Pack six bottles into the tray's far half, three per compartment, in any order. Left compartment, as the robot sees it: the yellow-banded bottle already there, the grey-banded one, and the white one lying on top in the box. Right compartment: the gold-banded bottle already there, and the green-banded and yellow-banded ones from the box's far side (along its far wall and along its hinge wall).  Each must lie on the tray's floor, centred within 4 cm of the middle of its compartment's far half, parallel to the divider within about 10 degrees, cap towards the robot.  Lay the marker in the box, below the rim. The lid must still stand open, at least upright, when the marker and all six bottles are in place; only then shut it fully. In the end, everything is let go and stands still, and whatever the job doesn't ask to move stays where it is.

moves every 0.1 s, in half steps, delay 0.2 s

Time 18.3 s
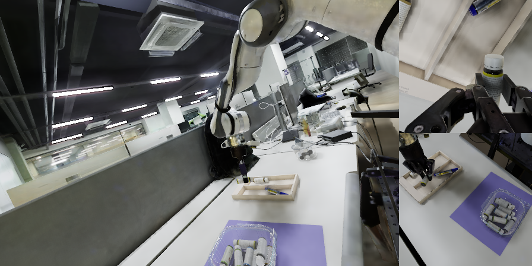C504 R525587443483597481477477405024e573456365

R488538493474548496490
R489524497483526498490
R491506498488512501490
R492494500492506502490
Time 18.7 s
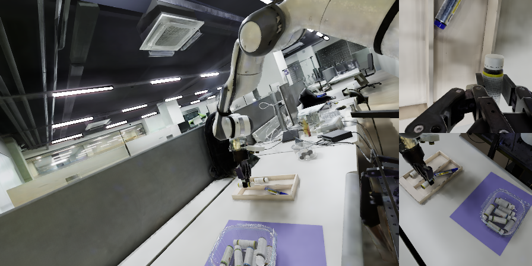C504 R524593442477594474444466425023e572460368

R494488500492502502490
R495490497494502502490
R496494499
hold
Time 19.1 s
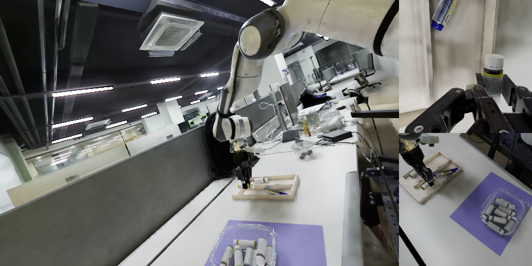C504 R523594442476593473441464428023e572462369

hold
R499504498
R499504498
hold
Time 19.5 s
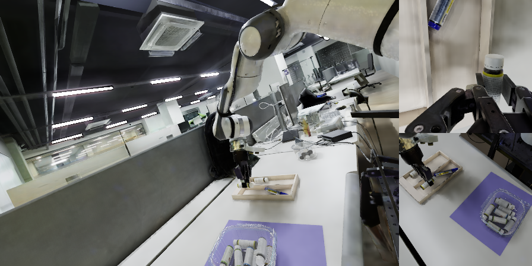C504 R523593442476593471441462429023e572462369

hold
hold
hold
hold
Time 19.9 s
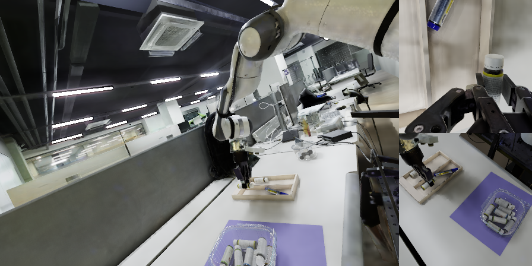C504 R523593441476593471441463429023e571462369

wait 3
R491514506
R485530514
R483542515501498502490
R485552512
R488546509
R490538509
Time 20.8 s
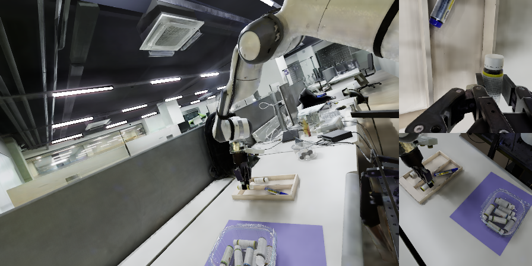C504 R522596442476593471441463429023e571464370

R490524511
R490512511
R492506510505498503514
R492504508503498503510
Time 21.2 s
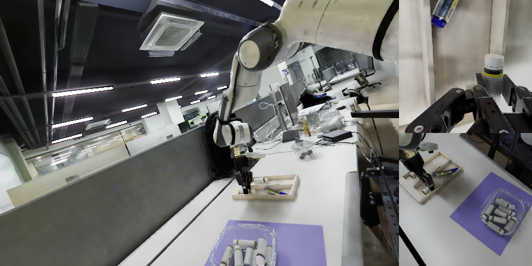C504 R522601442477592470441462429023e570468372

R494506508503498503510
R493506506
R495508505
R499508504
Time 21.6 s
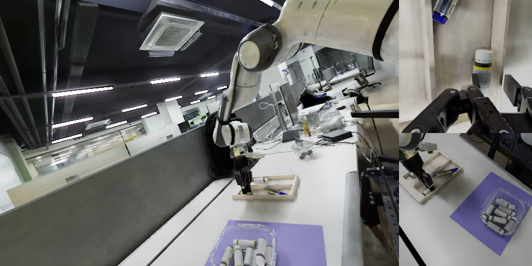C504 R521601443477593470441462429033e570468372

R501506502
R502504501
hold
hold
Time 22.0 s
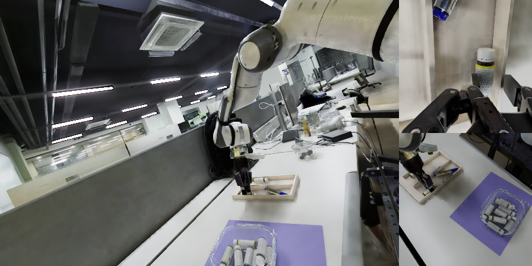C504 R520602443476593471442462428033e570469373

hold
R502470499
R505444497
R507414480501498498500
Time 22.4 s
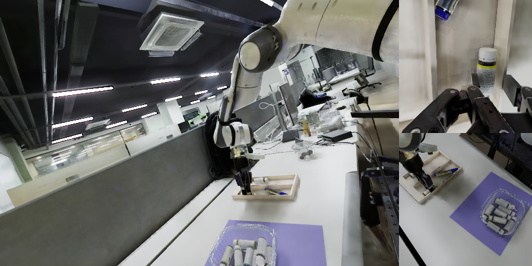C504 R520602444475592471442462428033e570469373

R510388458503496497500
R502396398507490494506
R495414344512486491506
R486436303518482489500
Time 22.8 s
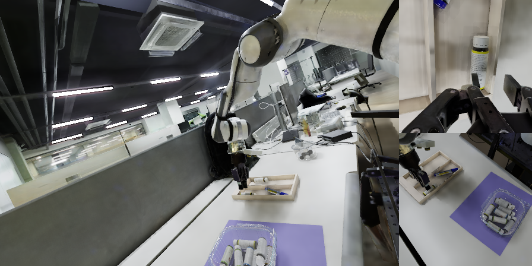C504 R519593445474593474443463426034e571464370

R484450281521478486500
R491458275523478486500
R498460279523480486500
R502464287526480487500
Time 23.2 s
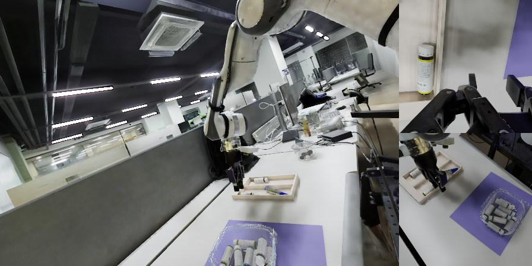C504 R511586424478595479450470419039e571450356

R504466292526482487500
R503470297526482487500
R502474299524482488500
R498478302524482488500
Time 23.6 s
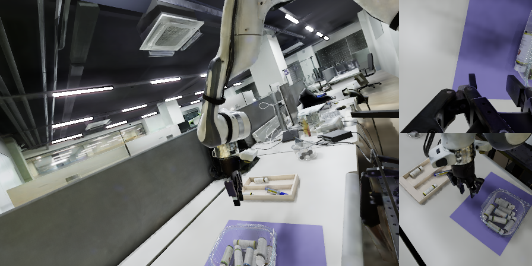C504 R505583394485598488459483410039e572439339

R497480306524482488500
R494486311524482490500
R493488314522482490500
R492496318522482490500
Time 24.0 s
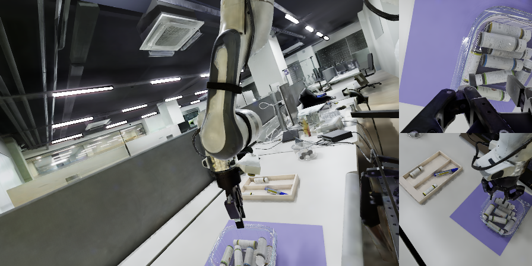C504 R500582366492600498470496405039e573434326

R491500323522482488500
R489510331520484489500
R489520340519486487500
R497528377517490485500
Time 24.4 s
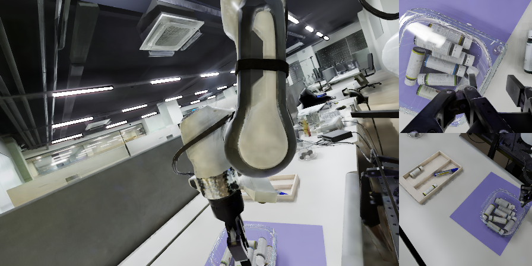C504 R495582337496600508482507402039e573432316

R498534412515494488500
R500528459512498489500
R504520493508502492500
R507510511508504492500
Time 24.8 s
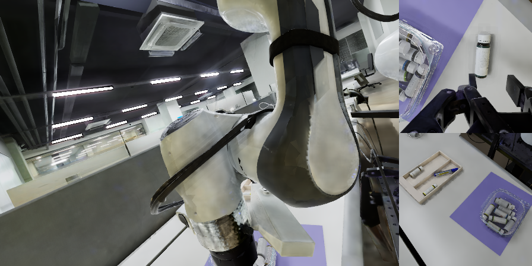C504 R492585315499599514490514401039e570433311

R510502516507504494500
R512500515507504494500
R514500515507504494500
R512500513507504496500
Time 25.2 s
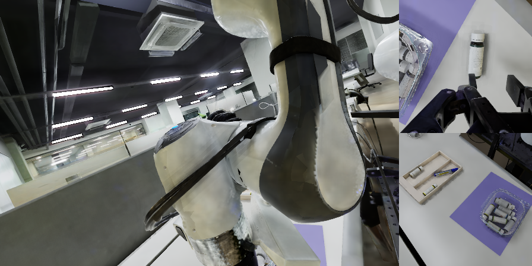C504 R491587314500599514491514401039e567435310

R506498509
R503498503
hold
hold
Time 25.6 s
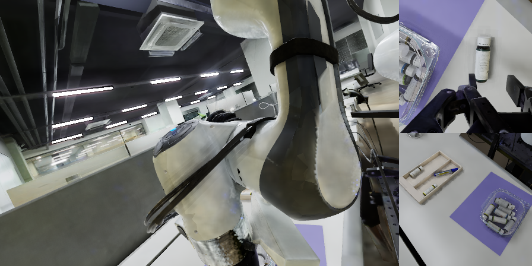C504 R493587316502598517490517402039e567435310

hold
hold
hold
hold
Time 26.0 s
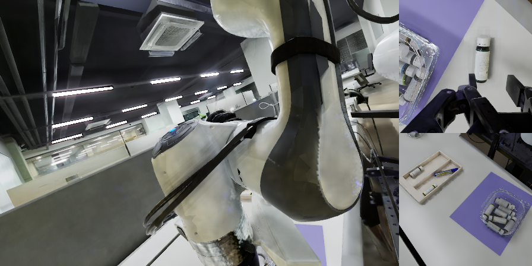C504 R493587315502598518489518402039e567435310

R497528505
R492558510
R491582513
R488600511
R487598505
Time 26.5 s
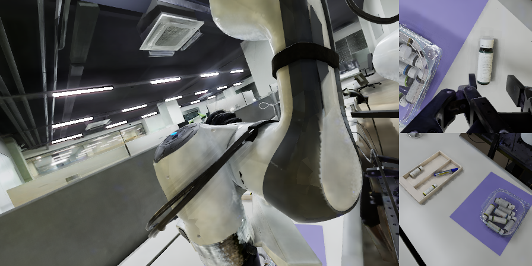C504 R493589317503598519490520402039e565436310

R486588504495500503500
R491566498495500503500
R495546495495500503500
R496528491495500505500
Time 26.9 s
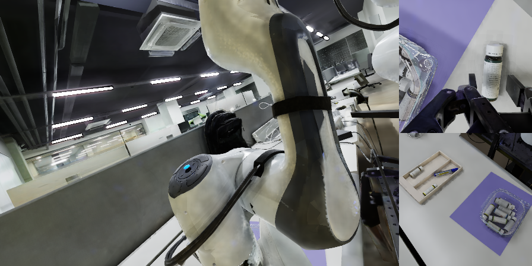C504 R494601320504598520490520403039e556442311

R493516489495500505500
R491510490495500505500
R492508492495500505500
R492508492495500505500
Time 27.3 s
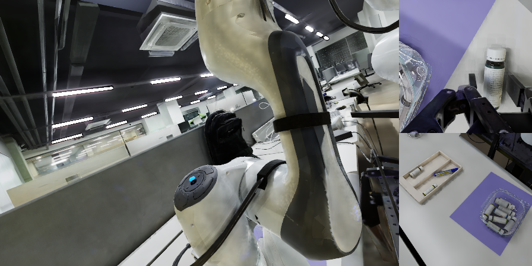C504 R494604320504598519490520403039e553444311

R494508491495500505500
R496510493497500503460
R501508496496500501460
R501506498498500501464
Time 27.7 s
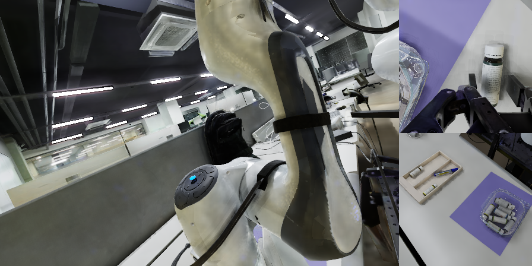C504 R493604319503598518489519402038e553444311

R502502499498500501473
R500500500498500501477
R500500500498500501477
R500500500500500500477
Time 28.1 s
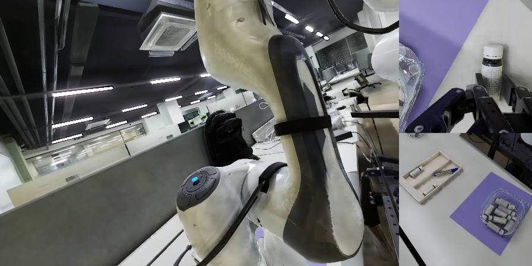C504 R493605319503598518489518402023e552445311

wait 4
R510486499
R516472498
R513446495
R509420494
R506386498
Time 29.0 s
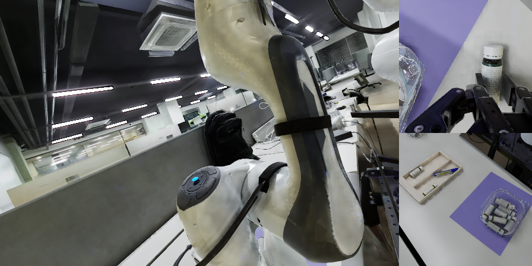C504 R493605319502598517489518402023e553444311

R508364506
R524360552503504495490
R543366592504510493490
R560394637506516492490
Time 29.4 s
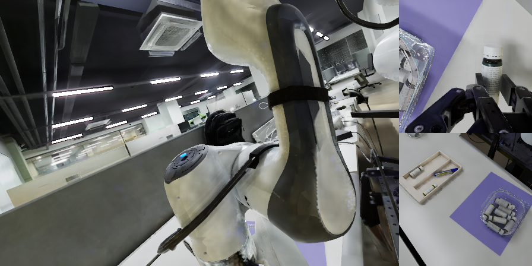C504 R491594318501599517488517402023e560439312

R571420663506518490490
R576448674506520490490
R574464675504520491490
R571476672504520491490
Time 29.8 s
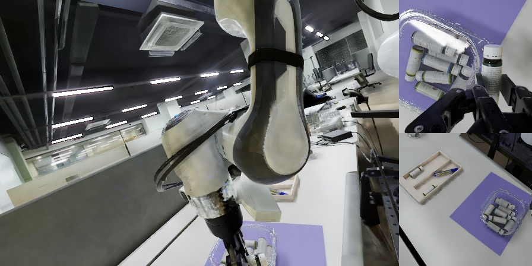C504 R495581339503598520480520404023e572433315

R567482671506520490490
R559486673506520490490
R552490677508518490490
R545498682508518490490
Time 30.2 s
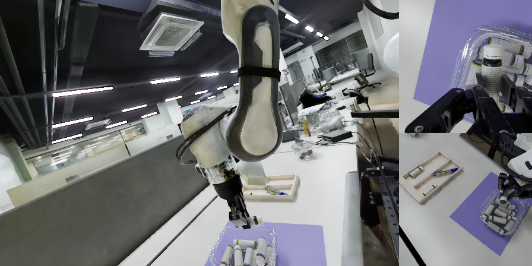C504 R505579366508598521468522408023e575432321

R544506685510518489490
R542514685510518489490
R540518686508518490490
R536524687508518490490
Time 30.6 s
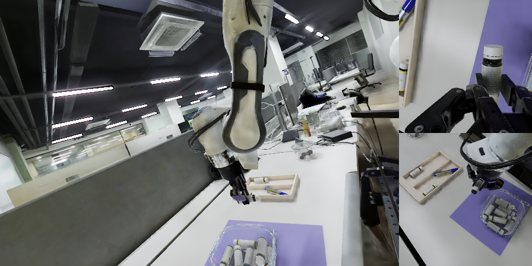C504 R514578393512597523458526413023e574434329

R535526689508518490490
R533530690508518492490
R530532688508518492490
R529536683506518492490
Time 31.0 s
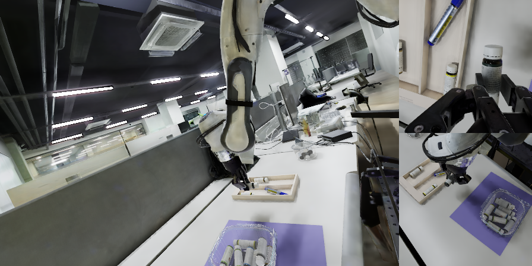C504 R522581420517595526450532420023e568441339

R525538675507518494490
R513550631503512495490
R502560588500508494490
R489546544498504494490
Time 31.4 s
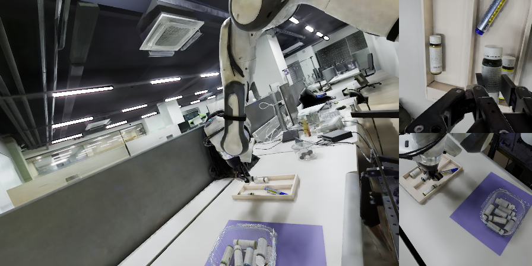C504 R529586446521593530443536427023e563451351

R480526520
R477506508
R480492503
R482486501
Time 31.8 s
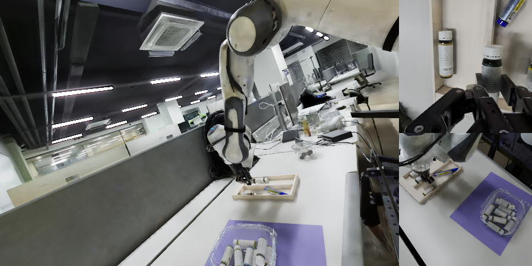C504 R531594454524592530442538428023e560459357

R487488497
R495492495
R500498494
R505500497
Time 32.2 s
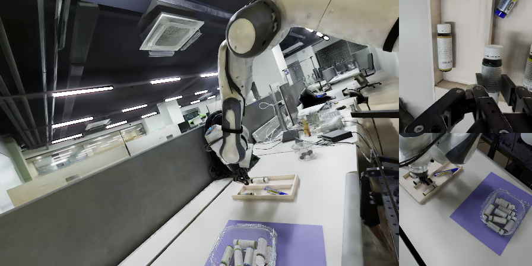C504 R528593455524592530441538429023e559459357

R506500498
R504500499
hold
hold
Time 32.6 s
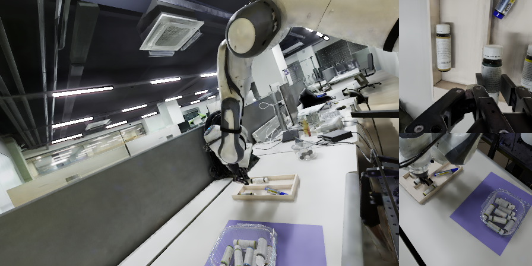C504 R528593454525593529442538428023e559460357

R499516504
R496534509
R496546509501498502490
R495556512
R493550512
R489542513
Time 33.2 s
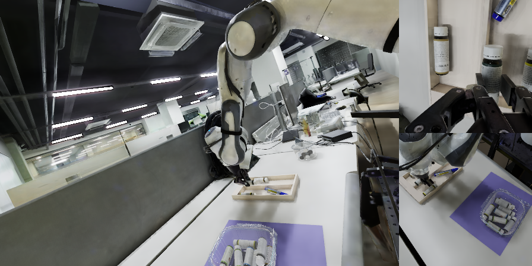C504 R529596454526592528442538428023e558461358

R487528514503498505490
R485516514503500505490
R485510514503500505514
R487506512504500507510
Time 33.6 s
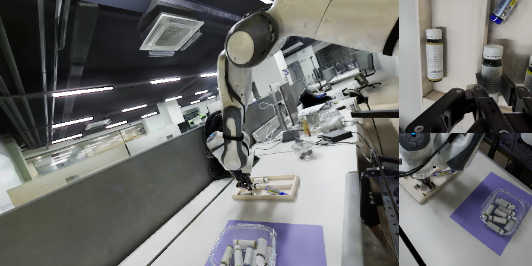C504 R530601454527592527443538427023e557464359

R488508509502500506510
R490508509502500506500
R492510508
R493508506
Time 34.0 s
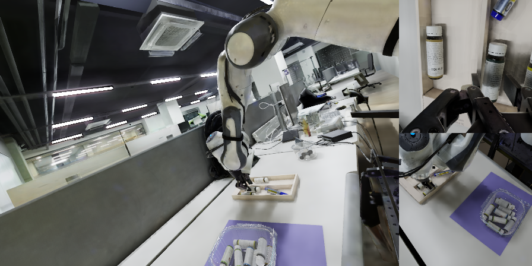C504 R529601455526592528443538427033e557465360

R497508503
R498504501
hold
hold
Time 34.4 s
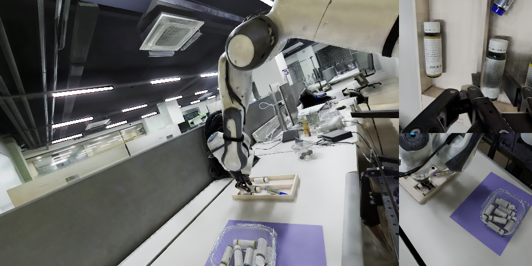C504 R528602456524593528442537427033e557465361

hold
R500470494
R499442490
R496410462499504502500
R495386433497508503500
R489396369489518507466
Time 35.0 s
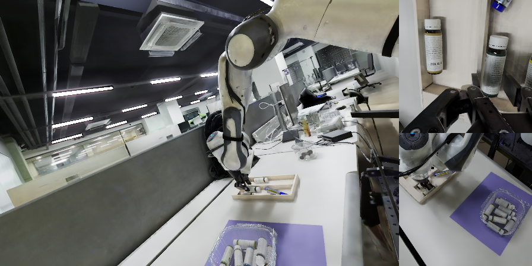C504 R527600456523593529442537428033e557464360

R483416314482526509466
R479436276478532510470
R481448261476534510479
R487452260476536510487
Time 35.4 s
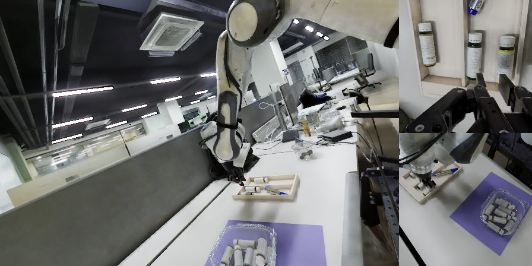C504 R521589445519595525435531431017e561454353

R491452265478538510500
R494450268477538508500
R495450272477538506500
R495450274477536506500
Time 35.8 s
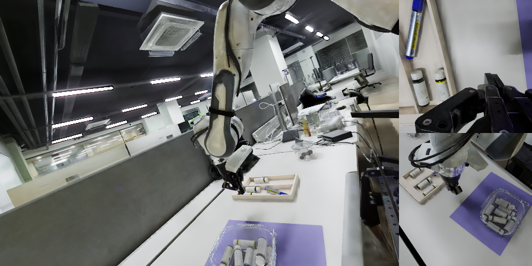C504 R513585414514598512422519441000e565444341

R496450276476536504500
R496452278476536504500
R497452280476538502500
R497454288475536500500
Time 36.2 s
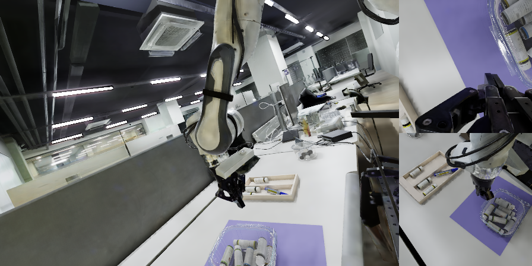C504 R506580383509600498412507454000e570436331

R498456294477536498500
R505462329481530497500
R511468361484524496500
R523476413490516494500
